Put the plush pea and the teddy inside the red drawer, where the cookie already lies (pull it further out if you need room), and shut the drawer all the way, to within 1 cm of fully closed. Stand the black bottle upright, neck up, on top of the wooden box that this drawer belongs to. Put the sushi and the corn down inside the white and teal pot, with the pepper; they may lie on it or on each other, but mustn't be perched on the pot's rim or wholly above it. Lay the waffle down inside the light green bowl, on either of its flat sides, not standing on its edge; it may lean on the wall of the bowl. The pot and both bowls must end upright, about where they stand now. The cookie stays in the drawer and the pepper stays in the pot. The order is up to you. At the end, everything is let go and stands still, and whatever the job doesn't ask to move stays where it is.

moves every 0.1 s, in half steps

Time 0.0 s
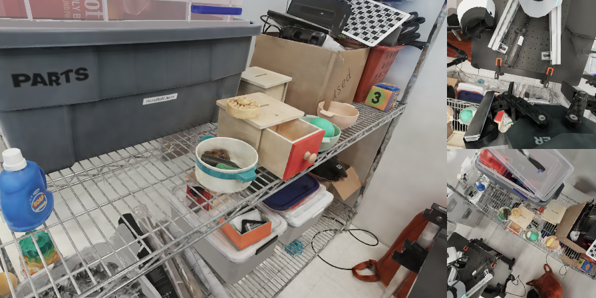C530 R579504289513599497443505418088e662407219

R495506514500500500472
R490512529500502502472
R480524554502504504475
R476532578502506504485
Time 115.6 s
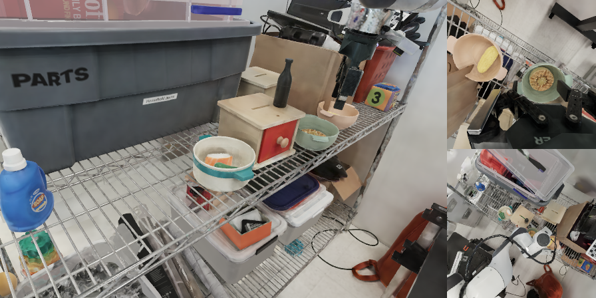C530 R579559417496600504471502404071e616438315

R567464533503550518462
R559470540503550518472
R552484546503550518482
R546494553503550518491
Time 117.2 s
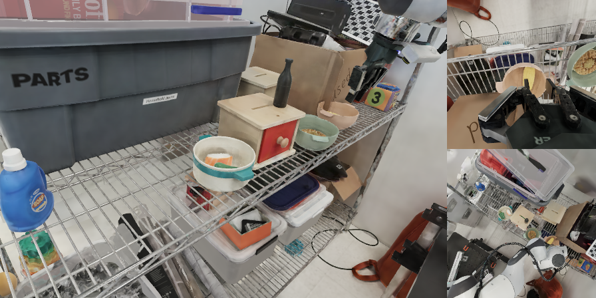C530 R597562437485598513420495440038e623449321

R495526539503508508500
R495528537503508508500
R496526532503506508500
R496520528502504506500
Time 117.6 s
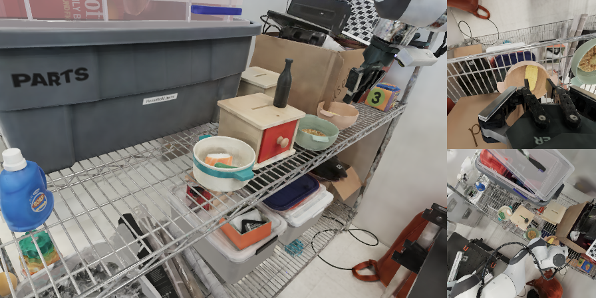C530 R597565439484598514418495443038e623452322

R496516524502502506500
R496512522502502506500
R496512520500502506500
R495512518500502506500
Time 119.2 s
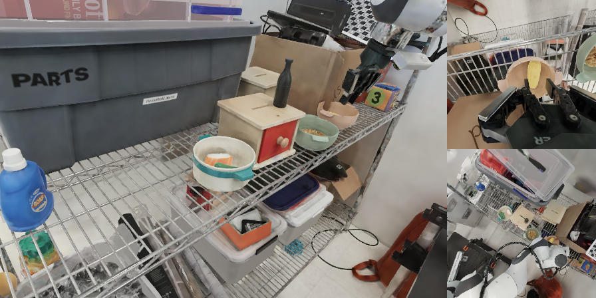C530 R596567442482597514418493444038e623457324

R502500496
R502500496
R500500496
R500500496
R500498496
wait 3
R500496498
R496508502
R491522509502502502500
R487536513
R485548517
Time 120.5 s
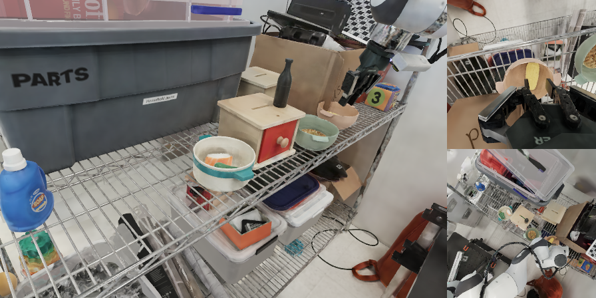C530 R596568441481597513418492444038e623457324

R486552523
R488552529504504502500
R489550533506504502500
R489548535506504500500
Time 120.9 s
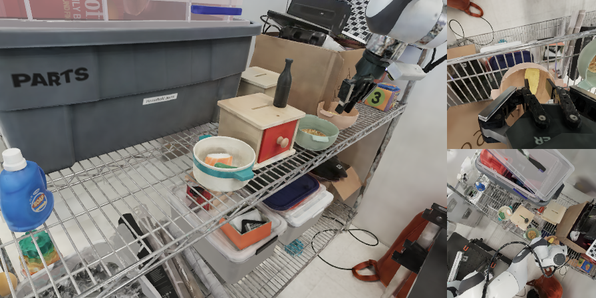C530 R595574441480597512418490444038e623461325

R489544535508502499500
R487542533508502499500
R488536531508502499500
R488534529506502500500
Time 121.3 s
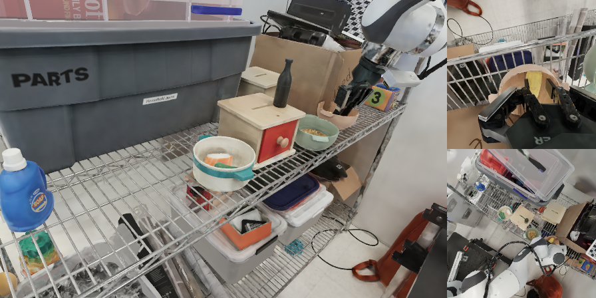C530 R594578442480597513418490444038e622465326

R490532529506502498500
R490528527506502498500
R492528523506502498500
R492528521506502498500
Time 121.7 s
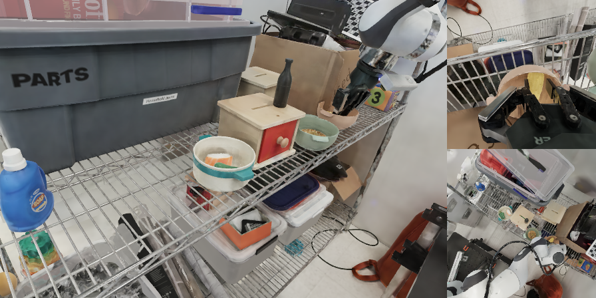C530 R593580442480597513418490444038e622468326

R494524521506502498500
R494520523506502498500
R494516523506502498500
R494514523506502498500
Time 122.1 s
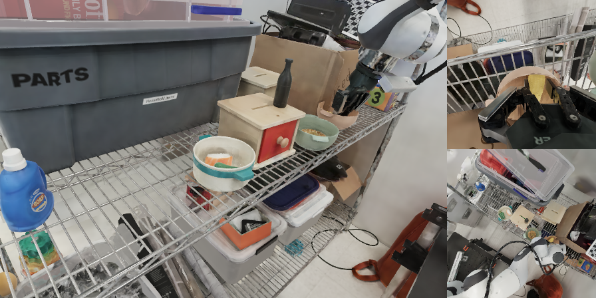C530 R593581442480597513418490444038e622469326

R494514523506502498500
R494514521506502498500
R496512520506502498462
R499508518506502498462
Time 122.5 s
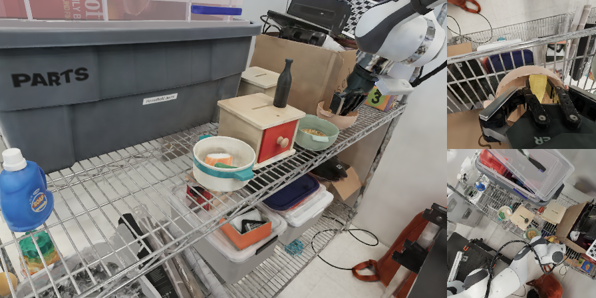C530 R592583444480597514418491444030e622471327

R501500514504504498465
R505498508502504498475
R504498504500502498477
R504498500500502498477
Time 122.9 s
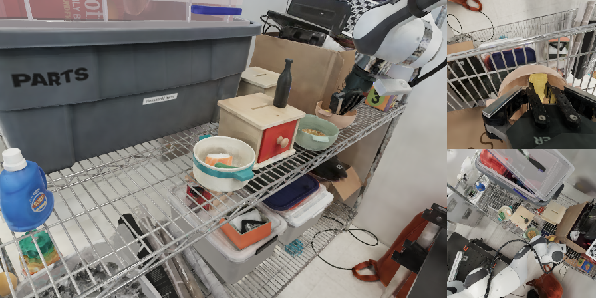C530 R592583445480597516417492445023e621473327

R504498498500500498477
R502498498
R502498498
R502498498
R502498498
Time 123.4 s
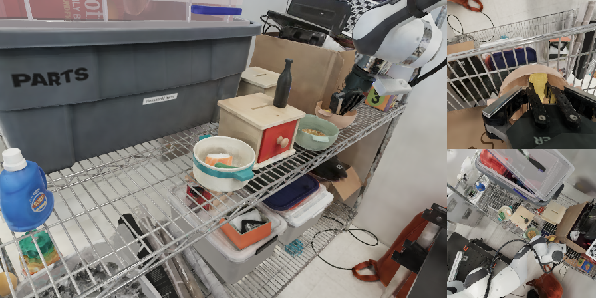C530 R592583445481597516417493445023e621473327

R502498496
R502498496
hold
hold
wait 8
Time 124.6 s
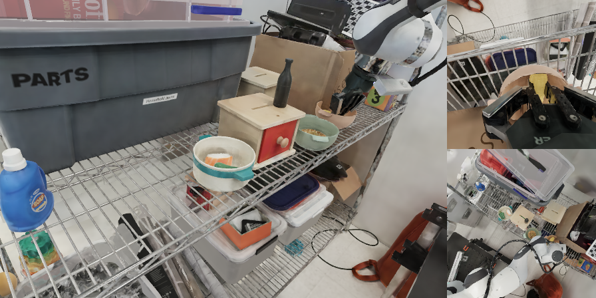C530 R593583445481597516417493445023e621473327

hold
hold
hold
hold
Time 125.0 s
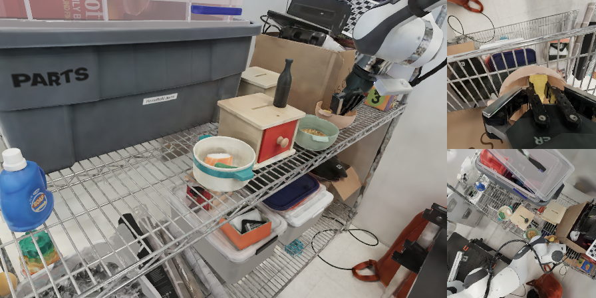C530 R593583445481597515417493445023e621472327

hold
R500486498
R502474494
R501454490
R503440488
R498426480
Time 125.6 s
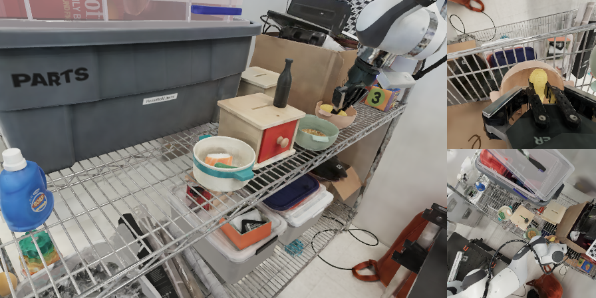C530 R593577445481597516417493444023e621466326

R496420474498498500490
R483402459498494500490
R472386448496490500490
R457372431496486498490
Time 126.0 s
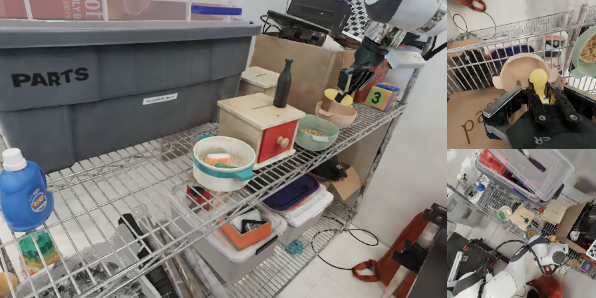C530 R591563442481597517418494443023e621454323

R448366420496482496490
R440374400494476496490
R437386387494472494490
R441412384494472496490
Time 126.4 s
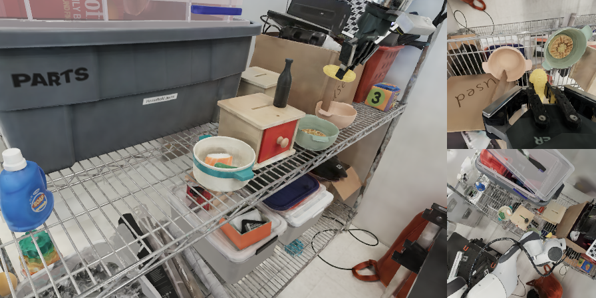C530 R582544432482597515423495436023e619437315

R447436388494472496490
R454452393496472496490
R470470422496478496490
R468474426498476496490
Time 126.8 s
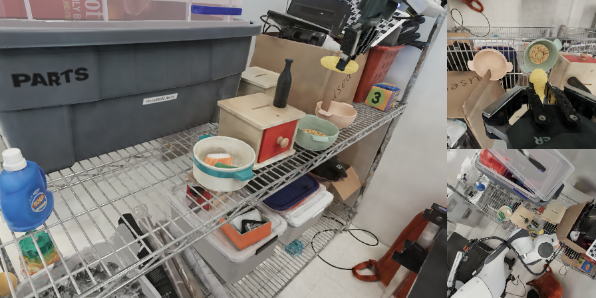C530 R575537418482598511430495429023e618425306

R462474427498476496490
R454472421498472498490
R461474439500478498490
R459472437500476498490
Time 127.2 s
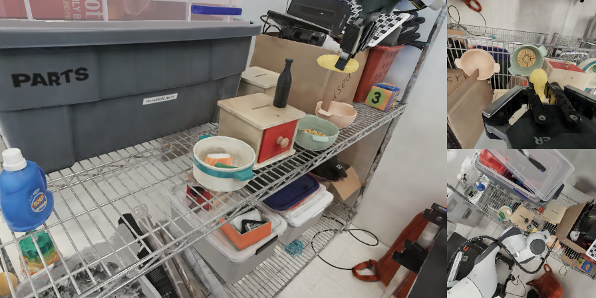C530 R570534408483598508437496423023e618420301

R459470435500476498490
R450470428500472498490
R459474443500478498490
R455478441500476498490
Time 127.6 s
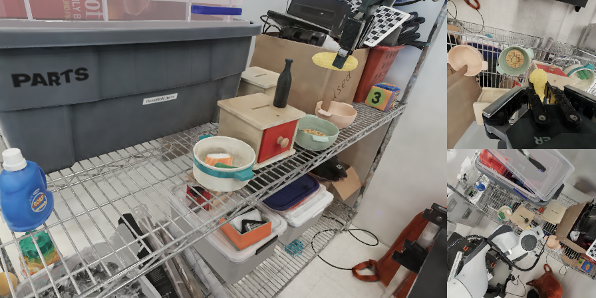C530 R564531398484598507444496417023e617415295

R449480440500474498490
R441484432500470498490
R452486450500474500490
R446492450500472500490
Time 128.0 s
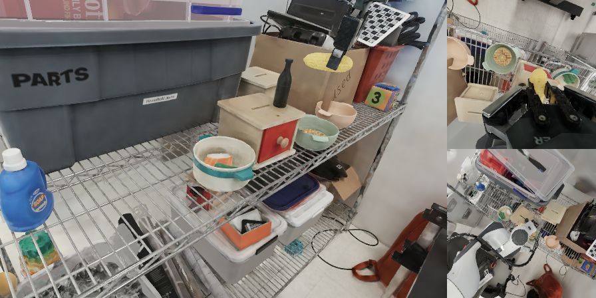C530 R557530389484599504453496412023e616413291

R440498452500470500490
R430504449500468498490
R441502462500474500490
R435510467500472500490
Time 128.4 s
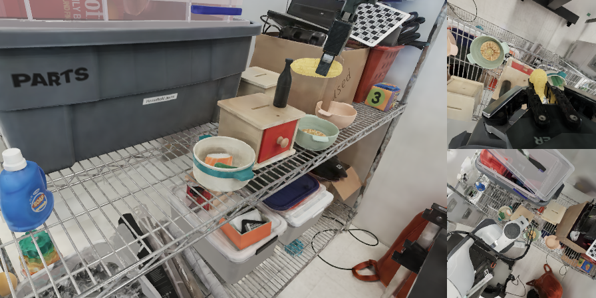C530 R549532380485599502464496407023e614412289

R432516471500470500490
R423526470500466500490
R434524481500472500490
R427534486500472500490
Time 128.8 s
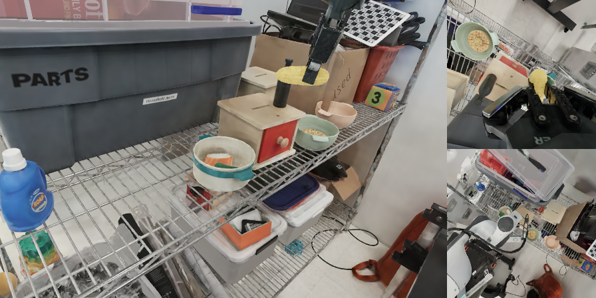C530 R541535373487599500476496403023e611413289

R421544494500472502490
R409552497498468502490
R420542506498474504490
R417548512498474504490
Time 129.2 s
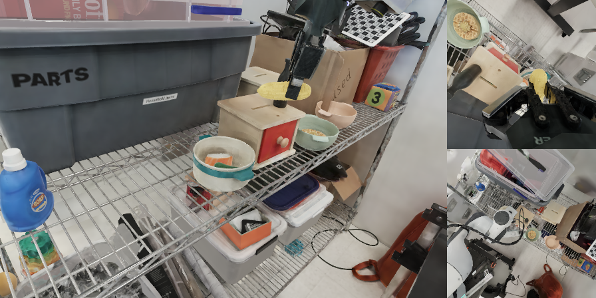C530 R533541369489599497488496401023e607416292

R415552517498472504490
R407560515500470504490
R419550516498476504490
R419550518498478504490
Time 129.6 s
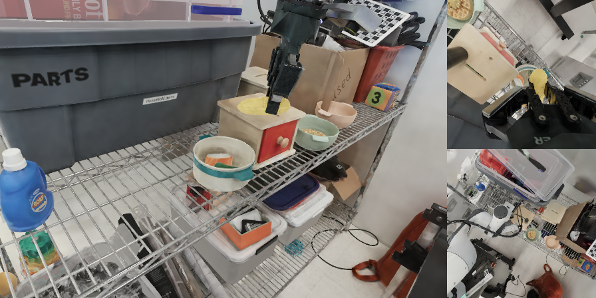C530 R525548367489599495499495400023e603422296

R425546522498480504490
R430544525498480504490
R434542523498482504490
R439536521498482504490
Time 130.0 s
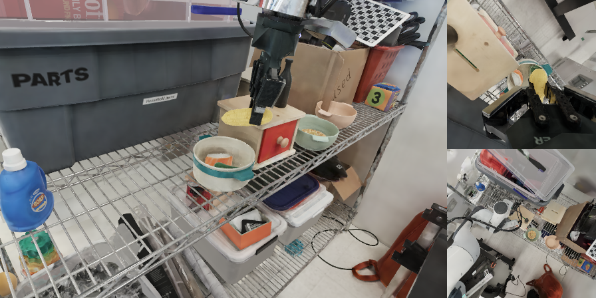C530 R519554367490599494506495400023e599427300

R447530520498486504490
R453524520498488502490
R459520519498488502490
R461518519498490502490
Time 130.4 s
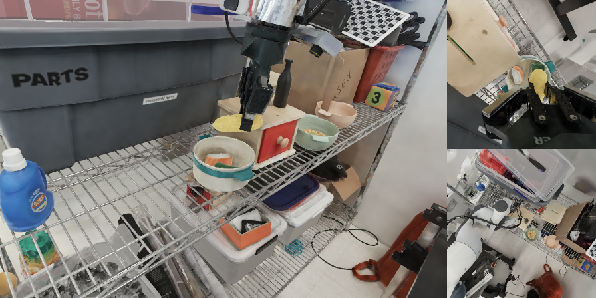C530 R515557367490599494510495401023e597430302

R463518517498490502490
R463518517496490502490
R465518515496490502490
R469514514496492502490
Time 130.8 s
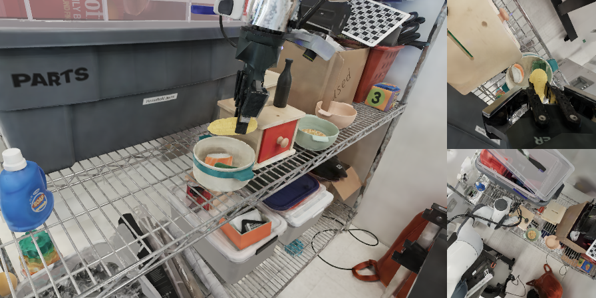C530 R513559367489599494512495401023e596432302

R473510514496492502490
R477506514498494500490
R479504514498494500490
R479504514498494500490
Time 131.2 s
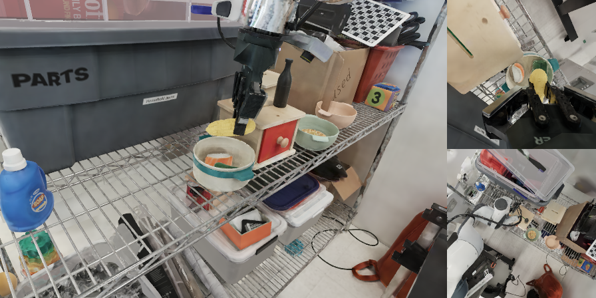C530 R513559367490599494513495401023e595433303

R479504514
R479502516
R481498517
R485494515
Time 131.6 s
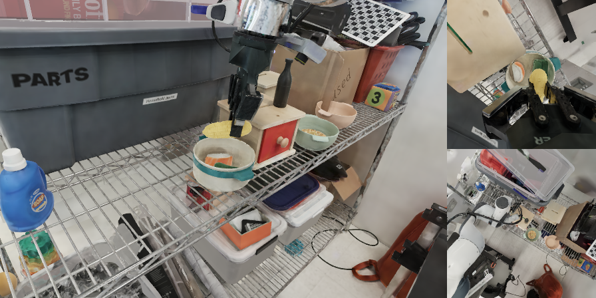C530 R511561368490599492515494401023e594436304

R491492511
R496494504
R500496500
R502498496
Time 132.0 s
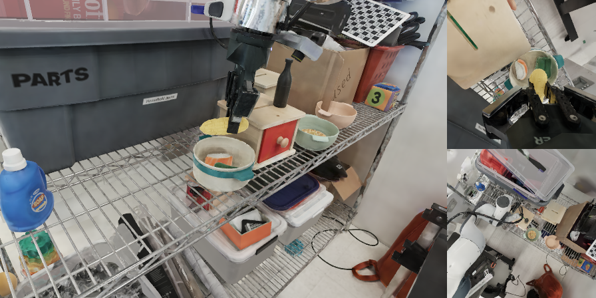C530 R510560370489599493516494401023e594436304

R504498496
R504500496
R504500496
R504500496
R504500496
R504500496
R504498498
R504498498
R502496500
R502496500
R502496500
R502496500
R504510502500498500490
R506522504502492498490
R507542508504490496490
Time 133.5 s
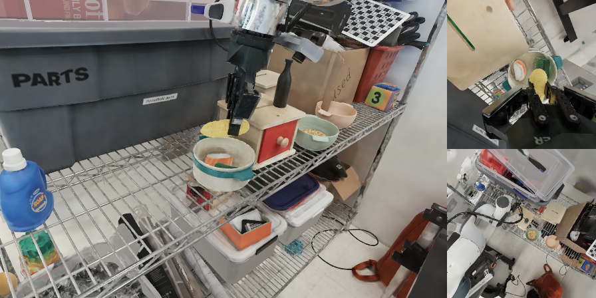C530 R510561369490599492517494402023e594437305

R505558512504488496490
R501568514504490498490
R495570516504492500490
R489556519504494500490
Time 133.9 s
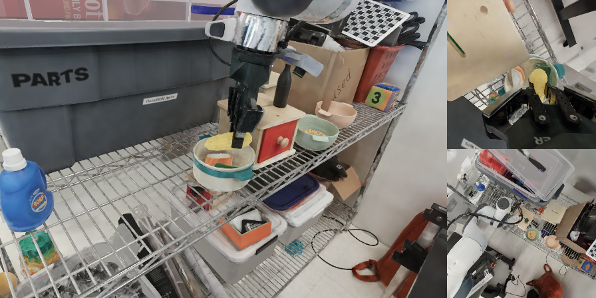C530 R513568368492599491521493402023e593439306

R485548519506496500490
R484540521506498502490
R484536521506498502490
R486536521
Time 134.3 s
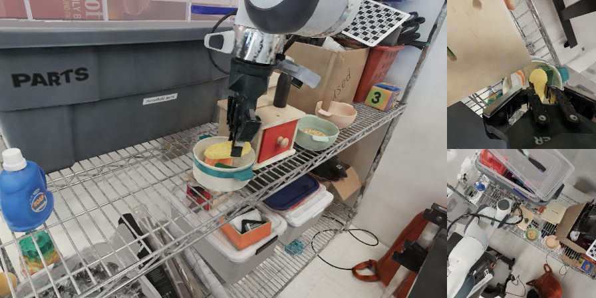C530 R513572368492599492521493402023e592442307

R486530521
R485530519
R485532519
R487532517
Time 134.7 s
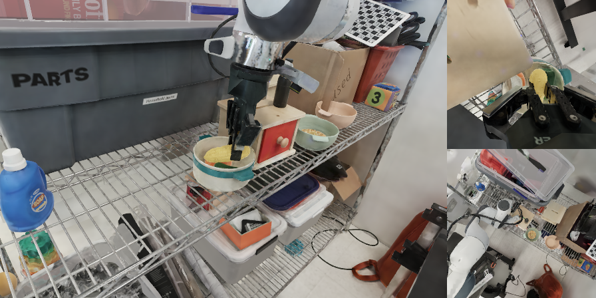C530 R512574368492599492521494402023e592443307

R487530519
R489528517
R489526515
R489524513
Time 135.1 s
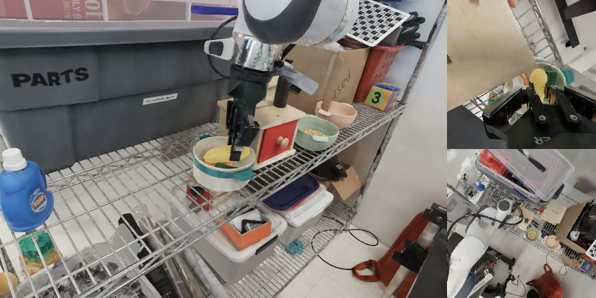C530 R512574368492599492521494402023e591444308

R489524513504498500515
R489522511502498500515
R491516509502498500515
R495506508502500500508
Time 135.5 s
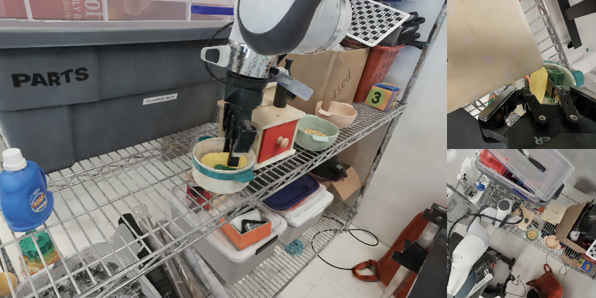C530 R511578370492599493522495403038e590446308

R498498504
R500496502
R500494500
R500494500
R500494500
R502494500
R502496500
R502496500
R502496500
R502496500
R502496498
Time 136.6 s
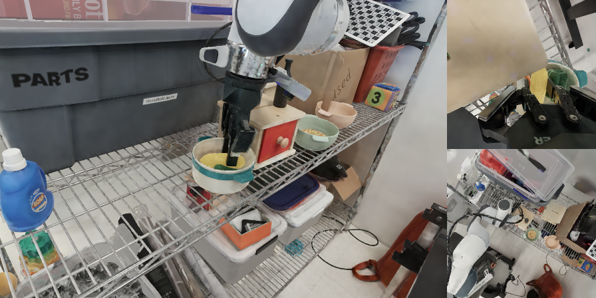C530 R511578370492600494522496403038e589447308

R502496498
R502496498
R502496498
R504498498
R504498498
R504500498
R504500496
R504500496
R504500496
R504500496
R504500498
hold
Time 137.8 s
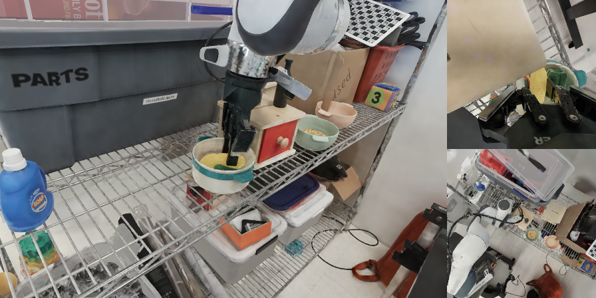C530 R511577370492600494522496402038e590447308

hold
hold
hold
hold
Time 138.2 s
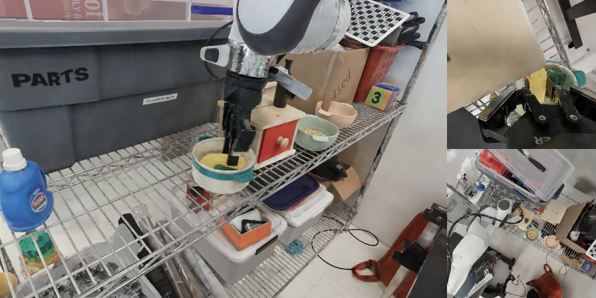C530 R511577370492600494522496402038e590446308

hold
hold
hold
hold
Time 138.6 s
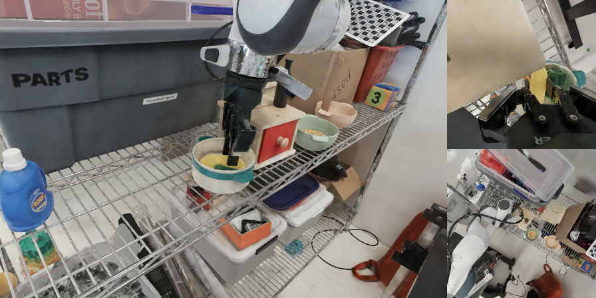C530 R511577370492600494522496402038e590446308

hold
R500488500
R500474498
R502456498
R504440496
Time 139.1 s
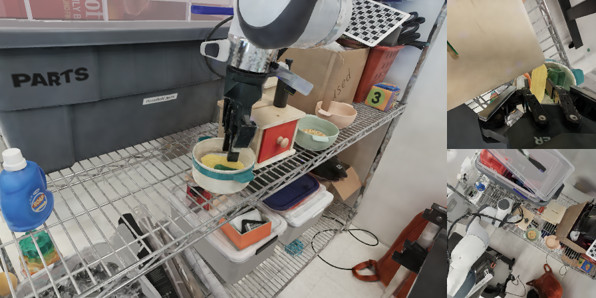C530 R511574371492600495522496402038e590444307

R505424490
R507412483
R519406454
R529402428
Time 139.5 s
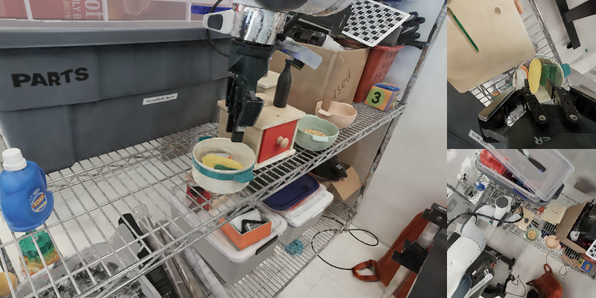C530 R512562370493600496522497402038e593436304

R541406407
R548410396
R543426412496500502540
R535444431498500502540
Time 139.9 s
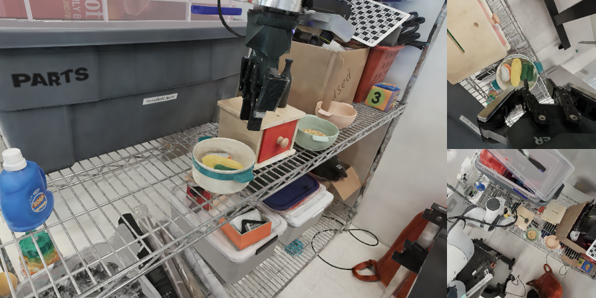C530 R517550358494600494522496403045e598423296

R521466456498500502540
R508484475498502504538
R499496488498502504529
R492500495498502506520
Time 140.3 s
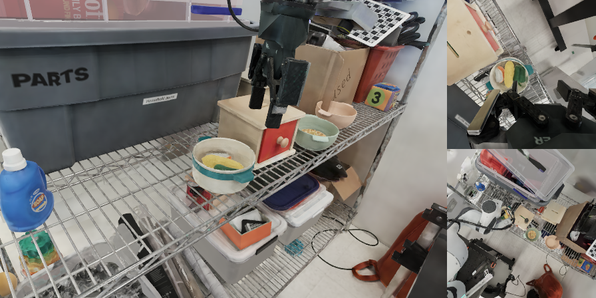C530 R521547353495600494522495403082e601419292

R488500499500502506511
R486498501500500506500
R486498501
R490498501
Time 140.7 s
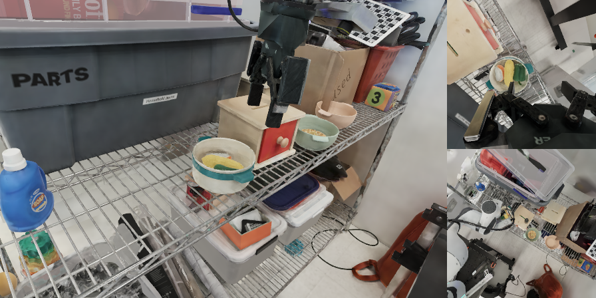C530 R520547353493600494522495402088e601419292

R494500502
hold
hold
hold
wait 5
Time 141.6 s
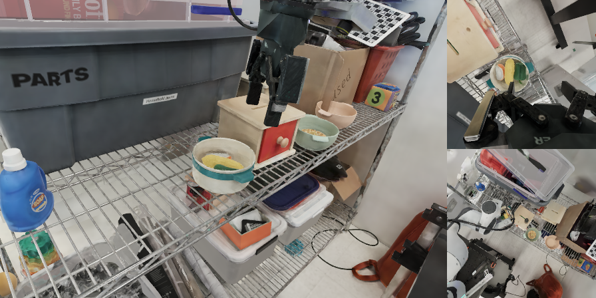C530 R520547353492600494522496402088e602419292

hold
hold
hold
hold
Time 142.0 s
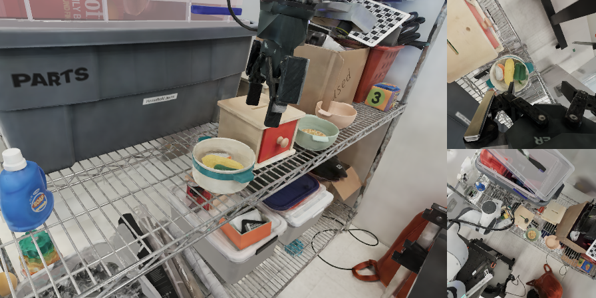C530 R520547353492600494522496403088e601419292

hold
hold
hold
hold
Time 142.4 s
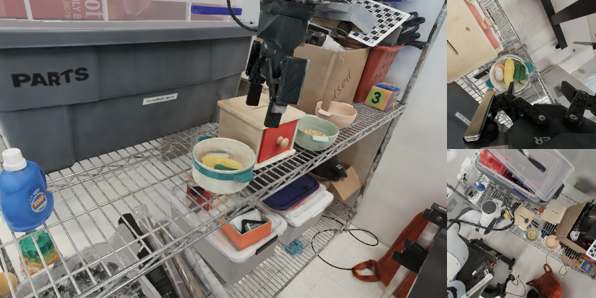C530 R520547353492600494522495403088e601419292

done
